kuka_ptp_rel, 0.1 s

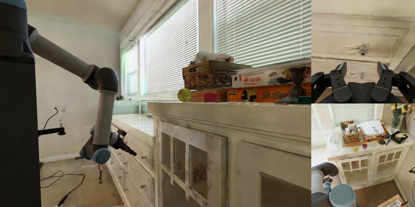R joints -182 27 73 -240 -96 5, 565 95 -330, 76 -12 -64, -16 -99 0, 60. Camera 23 -746 21, 67 74 -3, 74 -67 -2

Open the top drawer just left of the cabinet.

PTP_REL {A1 -0.29, A2 0.49, A3 -1.66, A4 1.12, A5 0.42, A6 -0.36}
GRIP(52.5)
